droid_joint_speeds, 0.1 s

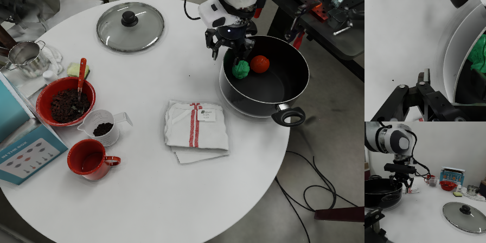R joints 4 35 2 -139 -9 174 -19, 449 70 76, -1 1 -100, -56 83 2, 59. Camera 827 430 661, -24 -38 -89, -85 53 0

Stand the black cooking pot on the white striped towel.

[0.08, 0.00, -0.06, 0.01, -0.05, -0.01, 0.05, 0.79]
